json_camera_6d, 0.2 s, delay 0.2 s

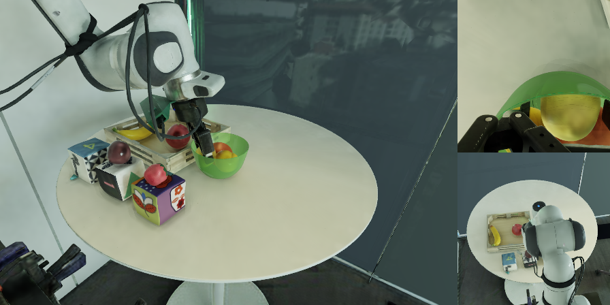R -62 4 650, 20 81 56, -40 -45 80, 72. Camera 387, 3 -87 -49
{"arm": {"position": [-0.062, 0.004, 0.650], "rotation": [-0.896, 0.380, -0.229, -0.397, -0.454, 0.798], "gripper": 0.072}}

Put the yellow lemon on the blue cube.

{"arm": {"position": [-0.061, 0.005, 0.649], "rotation": [-0.897, 0.379, -0.228, -0.395, -0.455, 0.799], "gripper": 0.031}}
